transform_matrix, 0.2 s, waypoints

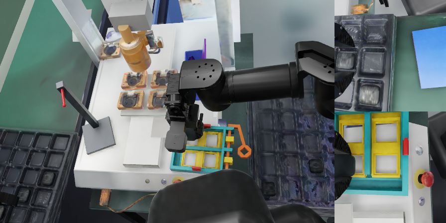R 433 -28 51, -2 -3 -100, 41 91 -3, 37. L 391 541 74, -3 -17 -98, 38 91 -17, 42. Camera -1 -9 967, 50 3 -86, -25 -95 -18
right matrix: -0.911 0.412 -0.016 0.433 0.412 0.911 -0.027 -0.028 0.004 -0.031 -1.000 0.051; gripper: 0.037
left matrix: -0.924 0.382 -0.027 0.391 0.381 0.909 -0.172 0.541 -0.041 -0.169 -0.985 0.074; gripper: 0.042

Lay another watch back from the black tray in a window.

right matrix: -0.909 0.416 -0.017 0.433 0.417 0.909 -0.017 -0.029 0.009 -0.023 -1.000 0.051; gripper: 0.000
left matrix: -0.914 0.405 0.004 0.391 0.405 0.914 -0.005 0.609 -0.006 -0.003 -1.000 0.054; gripper: 0.041
